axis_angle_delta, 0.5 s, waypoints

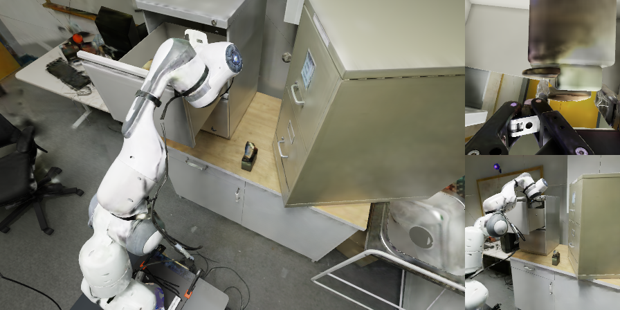R 622 209 587, 13 88 -46, -98 5 -18, 49. Camera 108 -355 1104, 50 28 -82, 50 -87 0

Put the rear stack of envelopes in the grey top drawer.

position: -0.6 -0.5 -5.2; rotation: -0.80 0.58 0.14 10.1; gripper: 0.9
